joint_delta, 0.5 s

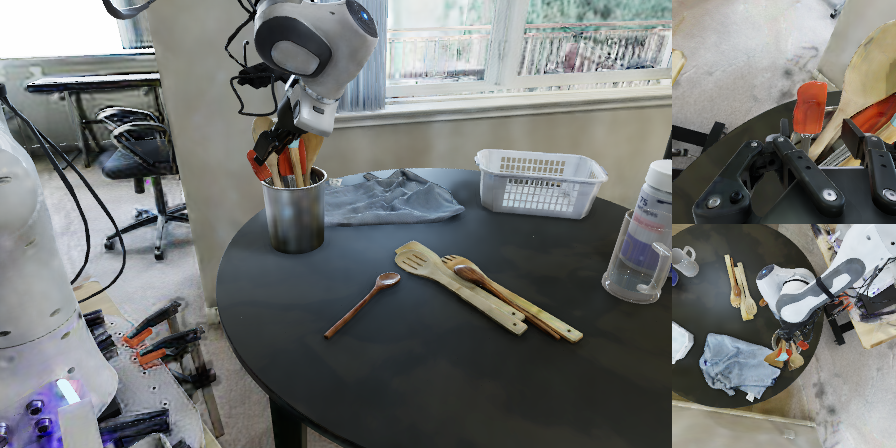R joints 1 0 -2 -133 48 114 45, 465 148 221, -12 67 -74, 96 27 9, 53. Camera 10 -572 495, 59 67 -46, 74 -67 -2

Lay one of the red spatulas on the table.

R514511513484522534494501
